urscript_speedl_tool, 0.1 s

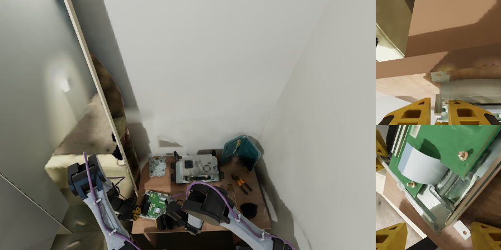R -103 973 240, -66 73 14, 73 60 33, 54. L -238 980 269, 54 84 -10, 20 -1 98, 11. Camera 1005, 1 74 67, 100 -2 0

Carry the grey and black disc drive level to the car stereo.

speedl(in_tool([0.000, 0.000, 0.000, 0.00, 0.00, 0.00]), a=5) # right
rq_move(105) # right
speedl(in_tool([0.000, 0.000, 0.000, 0.00, 0.00, 0.00]), a=5) # left
rq_move(229) # left
